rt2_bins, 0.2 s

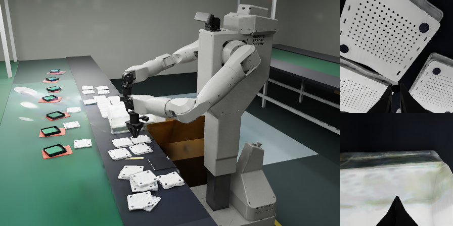R 526 -319 157, 8 0 -100, 100 0 8, 0. L 527 -109 53, -1 0 -100, -50 87 1, 10. Camera 972 1695 876, -33 -88 -34, -94 35 0

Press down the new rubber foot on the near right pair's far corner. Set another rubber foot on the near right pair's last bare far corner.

0 128 128 129 128 128 128 255 127 127 124 128 129 128 243
